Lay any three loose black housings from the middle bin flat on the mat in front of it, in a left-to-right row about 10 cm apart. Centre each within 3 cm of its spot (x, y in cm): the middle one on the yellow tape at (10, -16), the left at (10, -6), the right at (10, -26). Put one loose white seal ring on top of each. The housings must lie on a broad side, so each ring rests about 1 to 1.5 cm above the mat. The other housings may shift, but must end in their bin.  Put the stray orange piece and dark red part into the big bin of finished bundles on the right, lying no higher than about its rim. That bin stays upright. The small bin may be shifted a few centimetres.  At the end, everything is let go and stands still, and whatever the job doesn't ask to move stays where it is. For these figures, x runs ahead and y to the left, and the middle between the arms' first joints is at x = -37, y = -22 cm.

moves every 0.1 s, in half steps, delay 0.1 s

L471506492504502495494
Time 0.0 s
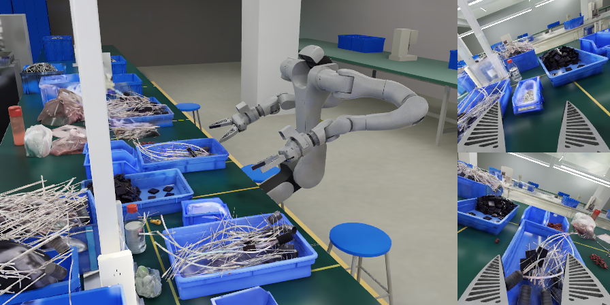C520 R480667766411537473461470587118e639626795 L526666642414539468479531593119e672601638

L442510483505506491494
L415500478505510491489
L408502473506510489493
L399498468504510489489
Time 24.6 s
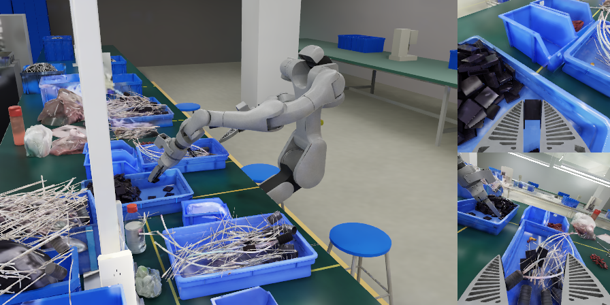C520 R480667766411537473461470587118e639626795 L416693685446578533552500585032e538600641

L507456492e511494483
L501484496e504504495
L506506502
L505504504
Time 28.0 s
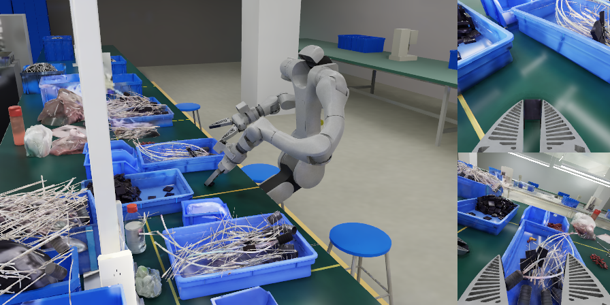C520 R480667766411537473461470587118e639626795 L476706704443578527543500590032e580631621

hold
hold
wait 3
L500500500501500498516
L500500500500500500516
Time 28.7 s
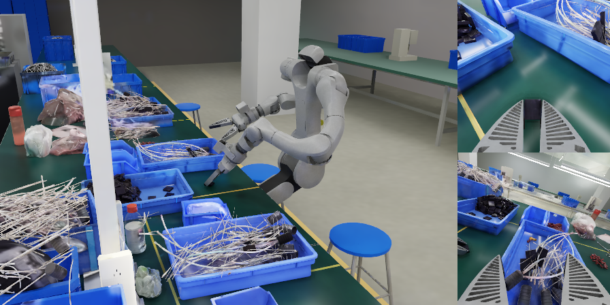C520 R480667766411537473461470587118e639626795 L476706704443578527543500590034e580631621

L500500500500500500511
hold
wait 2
L498472499
L497446497
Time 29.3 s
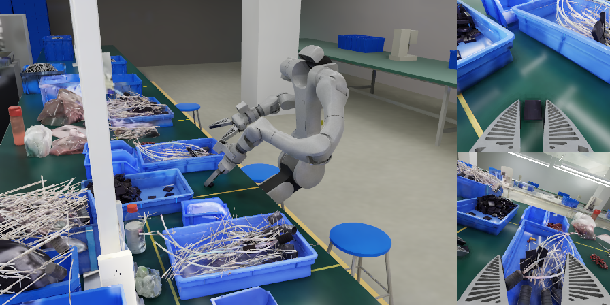C520 R480667766411537473461470587118e639626795 L476705704443578527542500591046e579630621

L477432487500496500500
L461436478499490497500
L436432460497482497500
L416428449498478495500e429440502
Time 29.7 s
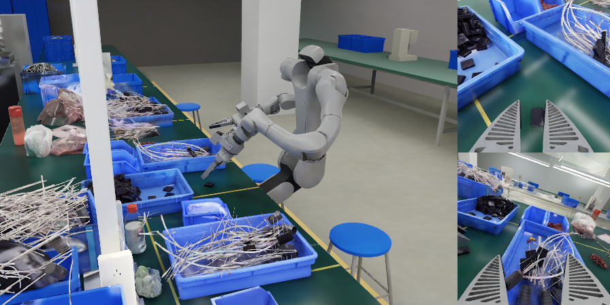C520 R480667766411537473461470587118e639626795 L472694700444579523537499593046e574626621

L400430441499476496500e423424502
L384428426499472497500
L385450429498468495500
L387468431498466493500
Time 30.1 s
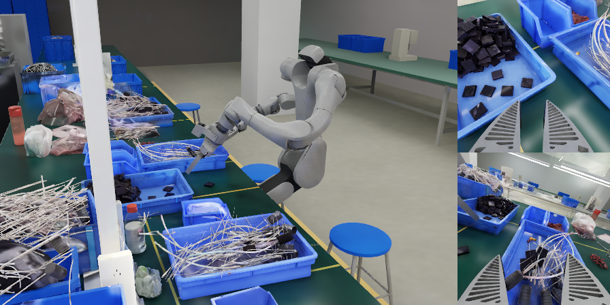C520 R480667766411537473461470587118e639626795 L453683688444582512520499598046e560615624

L389480437500466494505e421428542
L392486440500466494505e422420551
L398486440499468496500
L409498450500472494500
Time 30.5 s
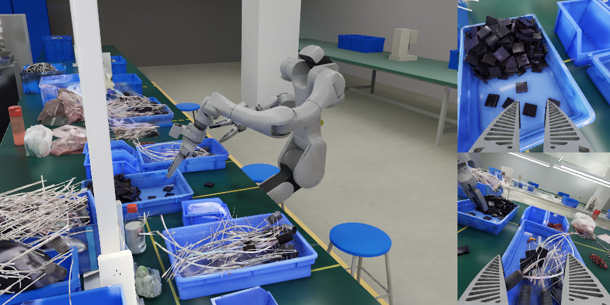C520 R480667766411537473461470587118e639626795 L435682676448585500499500600050e546605631

L431524462499484496500
L442538473
L462538482
L475528487
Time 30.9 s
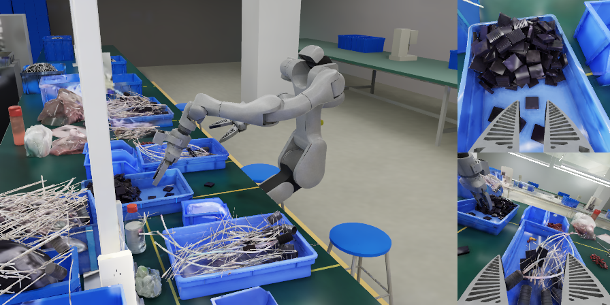C520 R480667766411537473461470587118e639626795 L420689667451587493487500599050e536596644

L487514495
L494502498
L496498499
L497498497
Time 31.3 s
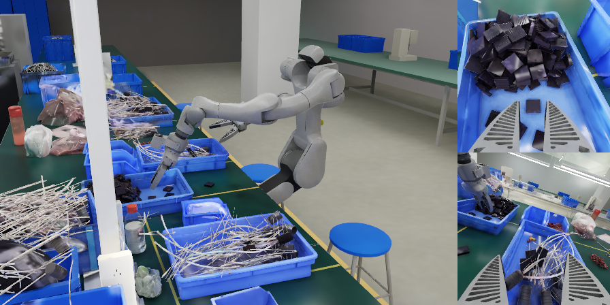C520 R480667766411537473461470587118e639626795 L418691666451587493486500599050e534595647

L497498497
L497498497
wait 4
L492526499499498502508
L483554500499496502508
L490564505501498498505
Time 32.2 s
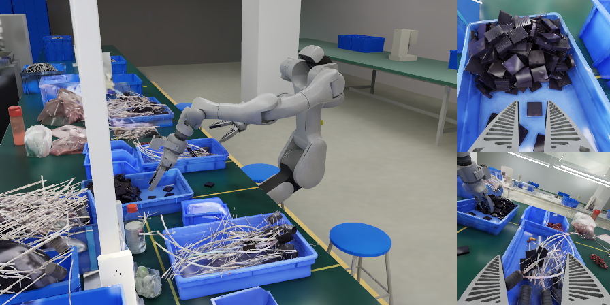C520 R480667766411537473461470587118e639626795 L416694665450586492485500599055e533596649

L497554508
L498538506e495514519
L501534504e500516513
L510528512503500499494
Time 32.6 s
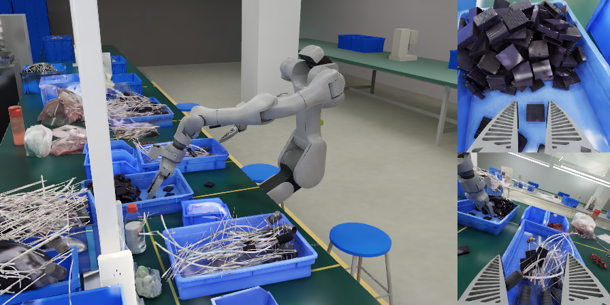C520 R480667766411537473461470587118e639626795 L414703665450586492485501599057e531597656

L506512506502500501494
L501502503502500501488e500496500
L501502503503500499488e495490507
L498496499500498500488
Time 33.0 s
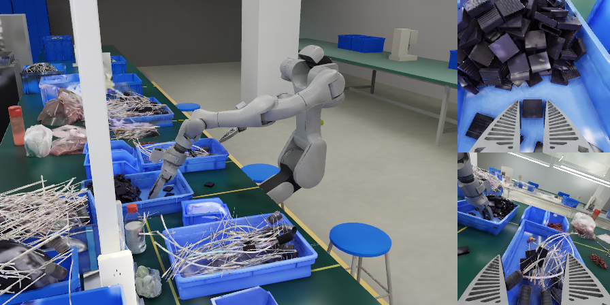C520 R480667766411537473461470587118e639626795 L415706666450586492485500599044e531599656

L501500503501500498488
L504506506501502498488
L505504504501500498488
L505504504501500498494
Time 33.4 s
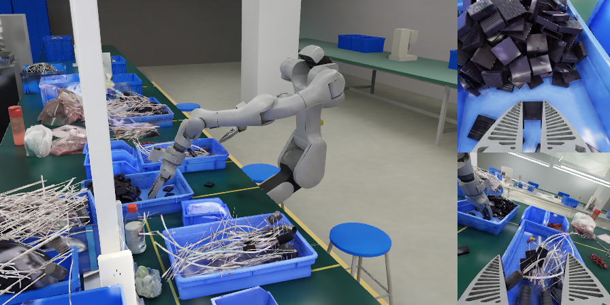C520 R480667766411537473461470587118e639626795 L415705666450586492485500599035e531598657

L504504501500500500494
L504476501500500500494
L504450501501500498504
L503420499
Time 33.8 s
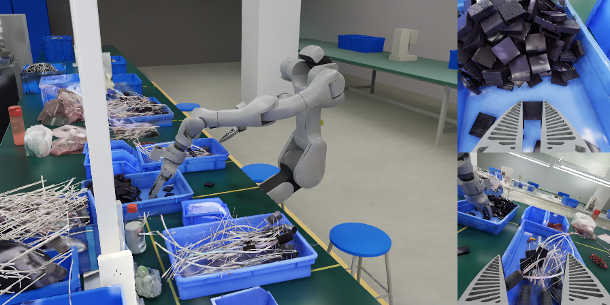C520 R480667766411537473461470587118e639626795 L416703666451587492485500599035e532598654

L504404499
L507412498e518492457
L509424499e514494467
L509464499
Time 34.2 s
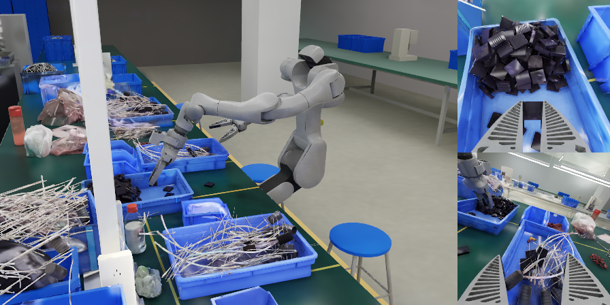C520 R480667766411537473461470587118e639626795 L417686666451587492484500599035e534595648

L502488501
L498496499
L497496501
L497496501
L499496502
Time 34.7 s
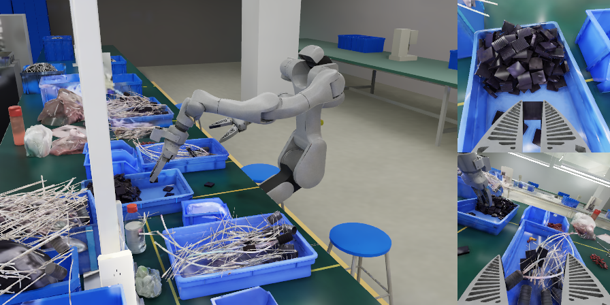C520 R480667766411537473461470587118e639626795 L418684666451587492485501599035e535595646

hold
hold
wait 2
L526492505
L552484510
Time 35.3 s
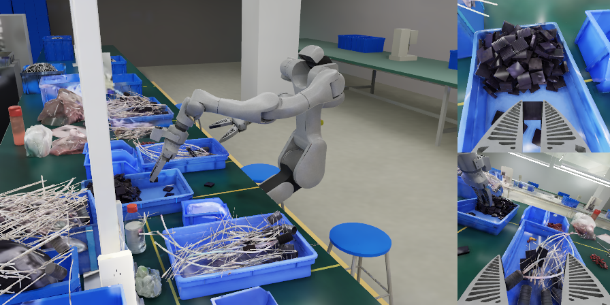C520 R480667766411537473461470587118e639626795 L418682667451587492485500599035e535596645

L559494508
L553502506500504500500
L568502512500518500500
L578488503499530502500
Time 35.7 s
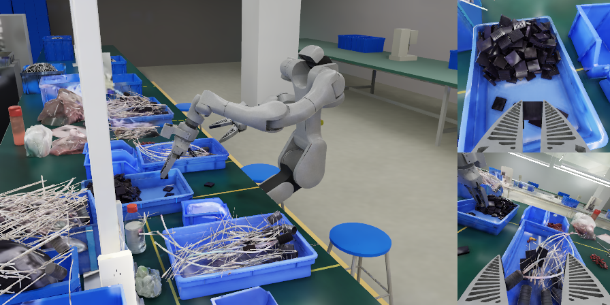C520 R480667766411537473461470587118e639626795 L430681671451587495489500599035e543601635

L607498511500544500500
L629508519500550500500e593486414
L635524515498546499500e596482422
L626528505496540501500
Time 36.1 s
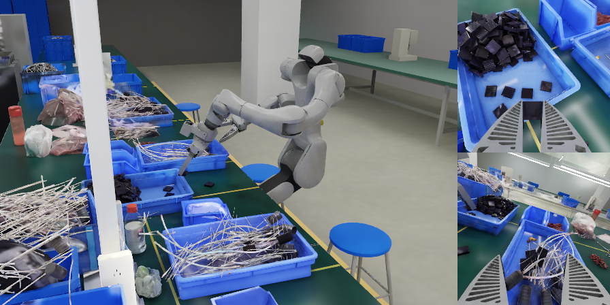C520 R480667766411537473461470587118e639626795 L452680676451586511520498598035e557601621

L622548510497528501500
L622566514498520499500
L607572515499514497500
L587566512501512498500
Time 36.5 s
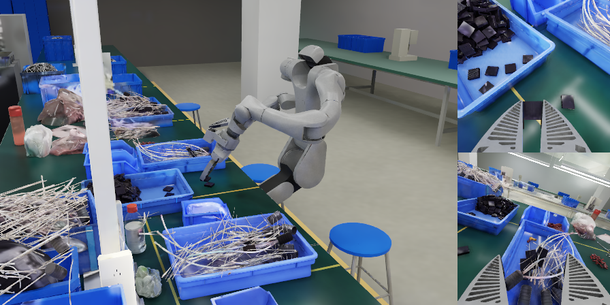C520 R480667766411537473461470587118e639626795 L475689679454587519539500592035e574603612

L552562508500506500500
L526562503
L511550504
L506536502
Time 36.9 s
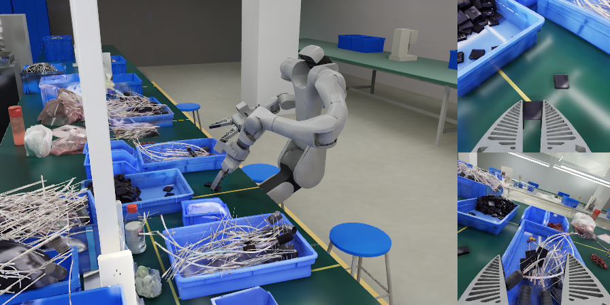C520 R480667766411537473461470587118e639626795 L485701680455587521543501591035e581607610

L500526500
L498520499
L498512499
L498506499
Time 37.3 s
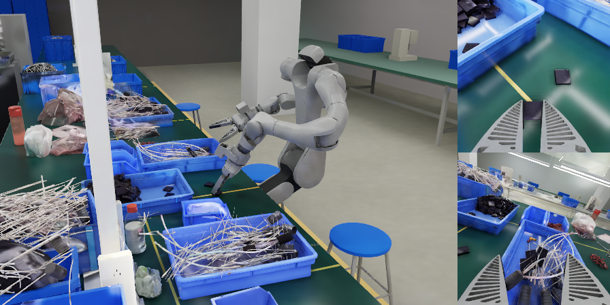C520 R480667766411537473461470587118e639626795 L485705680455587521543500591035e582609610

hold
hold
hold
hold
hold
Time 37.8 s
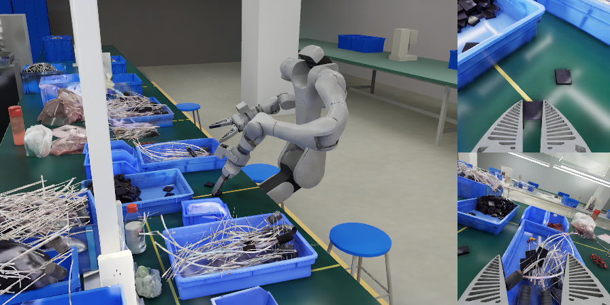C520 R480667766411537473461470587118e639626795 L485706680455587521542500591035e582609611

hold
L500500500500500500516
L500500500500500500516
L500500500500500500511
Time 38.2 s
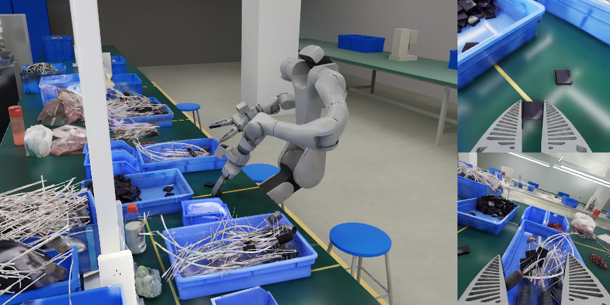C520 R480667766411537473461470587118e639626795 L485706680455587521542500591044e582609611

hold
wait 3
L496472499
L494442498
L471428487
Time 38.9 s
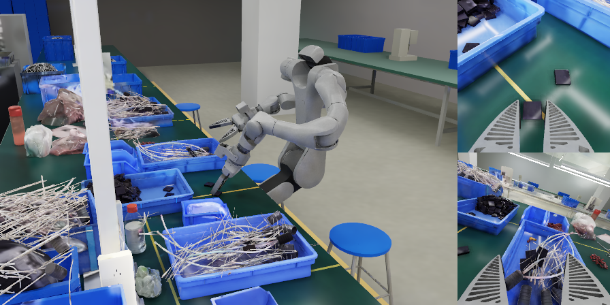C520 R480667766411537473461470587118e639626795 L485703680455587521542500591049e581608611

L453430477499502497500
L423426466498502495500
L400418460497502497500
L388426457497502497500
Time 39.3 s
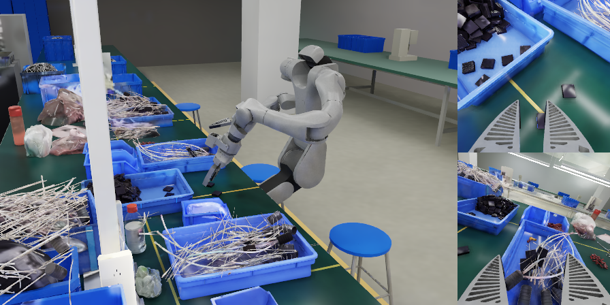C520 R480667766411537473461470587118e639626795 L474690675458588521543499590049e573601612

L385440452496502494500e407424539
L392458457496502494500e411418547
L390456456494500498500
L396474465496500499500
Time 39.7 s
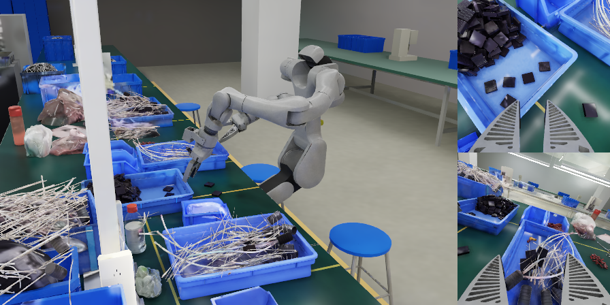C520 R480667766411537473461470587118e639626795 L457684666463591519544499590049e558590618

L401492468497500497500
L413516475e428462580
L426530482
L447530487
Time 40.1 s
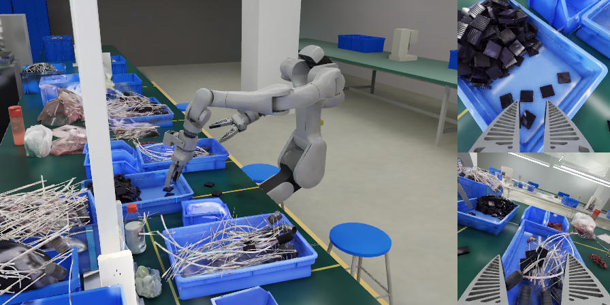C520 R480667766411537473461470587118e639626795 L438687658466592517544500590049e542581633

L467530497
L487520502
L497508503
hold
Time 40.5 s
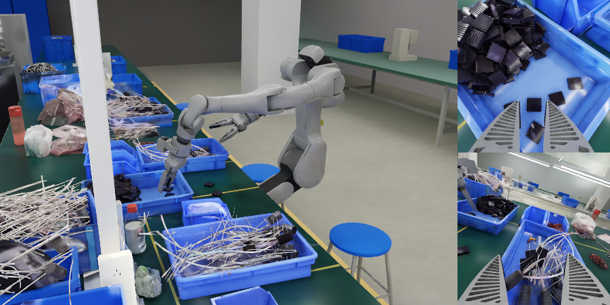C520 R480667766411537473461470587118e639626795 L432691656465592517544500590049e537583641

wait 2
L494526504500500500511
L491554507500500500511
L495564509501502498507
L500556506
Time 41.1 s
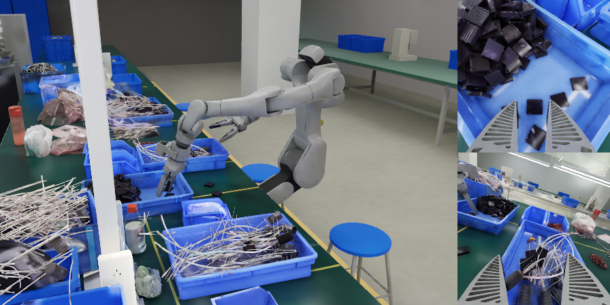C520 R480667766411537473461470587118e639626795 L431696657464592517543501590058e535585643

L501542504
L501534503
L501520503500500500494
L501508503500500500494
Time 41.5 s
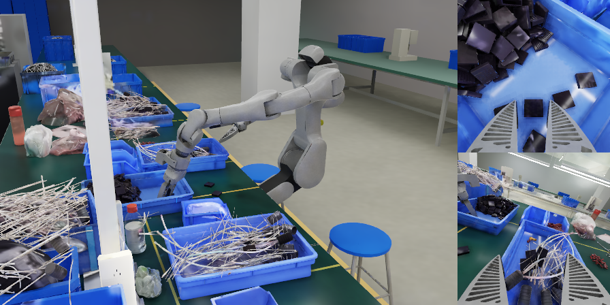C520 R480667766411537473461470587118e639626795 L430705657465592517544500590060e533590648

L500500500500500500488
L500500500500500500488
L499500502500500500488
L499498502500500500488
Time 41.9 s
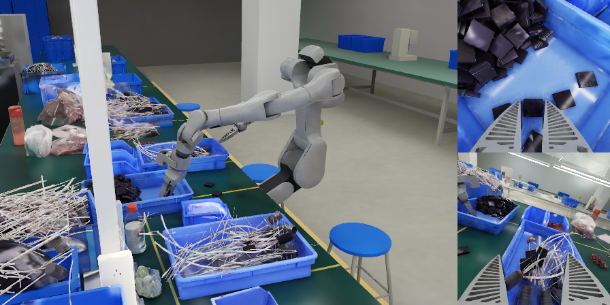C520 R480667766411537473461470587118e639626795 L431706657465592517544500590041e533590648

L500498500500500500488
L500500500500498500488
L500500500500498500494
L501500503502500501494
